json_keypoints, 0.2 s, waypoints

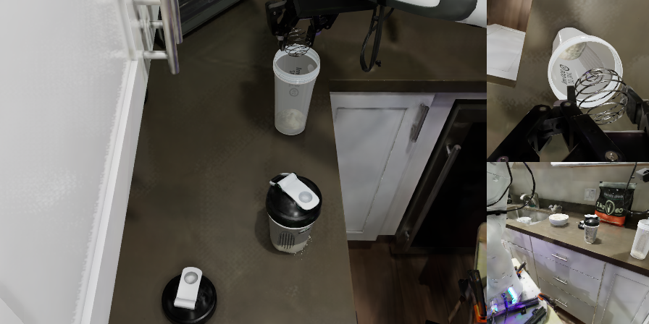R 609 -338 227, 11 1 -99, 81 58 9, 51. Camera 448 437 906, 19 -56 -80, -95 -32 0
{"arm": {"points": [595.5, -338.6, 346.3, 580.0, -358.2, 223.8, 637.2, -317.5, 230.3]}}

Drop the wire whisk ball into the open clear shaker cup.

{"arm": {"points": [591.5, -335.0, 328.4, 592.2, -343.5, 207.7, 617.2, -325.5, 210.5]}}
